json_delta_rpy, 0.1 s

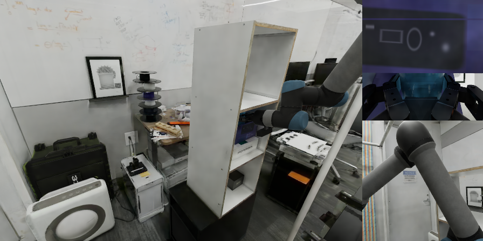R 702 -181 -104, 96 6 -26, -6 100 0, 63. Camera 171 509 217, 77 -49 -40, -52 -85 3

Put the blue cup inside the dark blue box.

{"arm": {"position": {"x": 0.0, "y": 0.5, "z": -0.4}, "rotation": {"roll": 0.0, "pitch": 0.4, "yaw": -0.2}, "grip": 0.27}}
